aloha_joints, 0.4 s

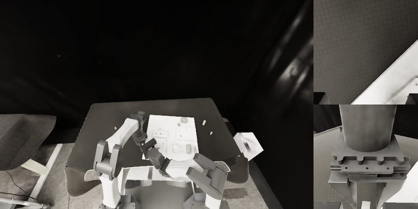R joints 55 105 45 45 19 5, 316 111 70, 79 56 -26, 58 -82 1, 10. L joints -18 112 92 -66 -6 -52, 340 125 74, 10 7 -99, 58 -82 0, 32. Camera -58 20 865, 70 0 -72, -2 -100 -2
[-0.306, 1.959, 1.607, -1.145, -0.102, -0.915, 0.43, 0.962, 1.841, 0.786, 0.777, 0.337, 0.086, 0.13]

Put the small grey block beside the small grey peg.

[-0.306, 1.959, 1.607, -1.145, -0.103, -0.915, 0.13, 0.962, 1.841, 0.786, 0.777, 0.339, 0.086, 0.00]
